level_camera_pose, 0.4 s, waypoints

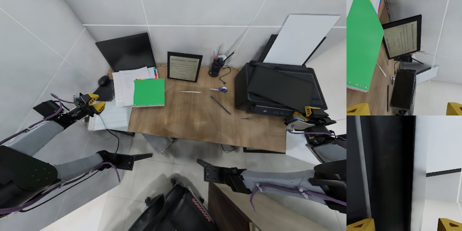R 617 487 183, 5 19 98, 4 -98 18, 40. L -423 439 253, 66 17 73, 9 -98 15, 50. Camera 628, -6 94 34, 100 6 0
R654622296505519598504402518040 L394610313566517573509402515050

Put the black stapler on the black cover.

R657618277536543583528410534040 L394610313566517573509402515049
